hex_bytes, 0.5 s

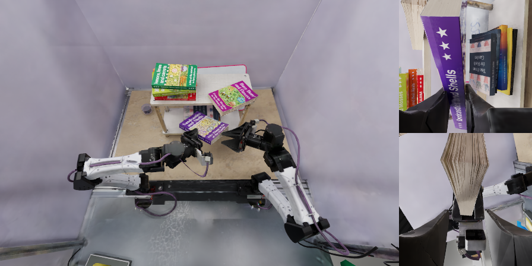R 105 618 326, -87 19 45, 3 94 -34, 45. L -16 637 359, 67 24 70, 3 94 -35, 19. Camera 952, -1 87 49, 100 1 0

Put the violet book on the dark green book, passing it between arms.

93A6B978688F99976F4FE9226C55E98926C9835FFF
